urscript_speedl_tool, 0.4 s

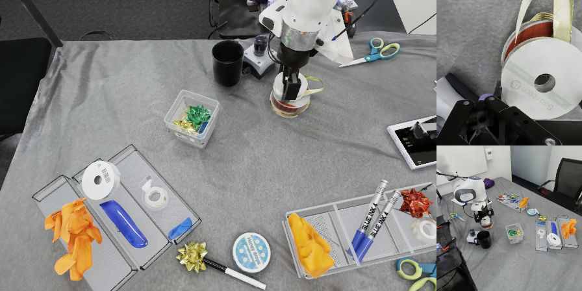R 160 574 466, 1 100 4, -2 4 -100, 81. Camera 634, -2 89 46, 100 2 0

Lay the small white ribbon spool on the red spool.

speedl(in_tool([0.000, 0.000, 0.001, -0.01, 0.00, 0.00]), a=5)
rq_move(139)
